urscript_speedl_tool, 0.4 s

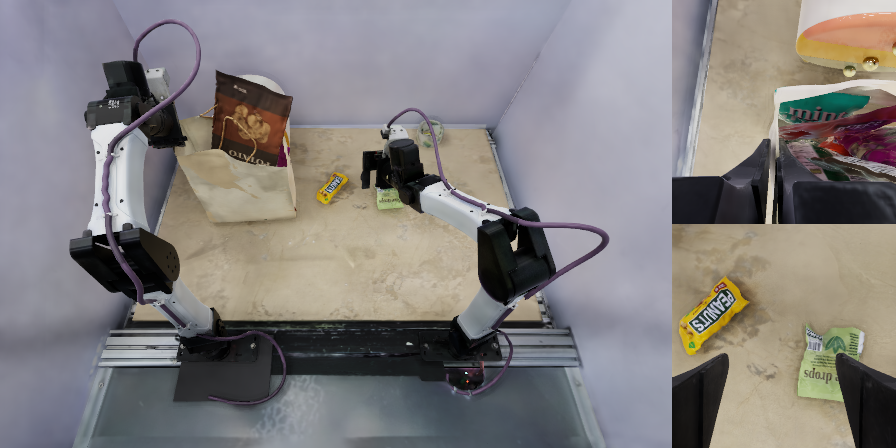R 124 723 560, -25 55 80, 97 13 22, 87. L -381 571 544, -12 73 68, 98 -2 19, 4. Camera 857, 0 88 48, 100 0 0

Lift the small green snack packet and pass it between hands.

speedl(in_tool([-0.068, 0.049, 0.020, -0.32, -0.25, -0.19]), a=5) # right
rq_move(1) # right
speedl(in_tool([0.000, 0.000, 0.000, 0.00, 0.00, 0.00]), a=5) # left
rq_move(255) # left
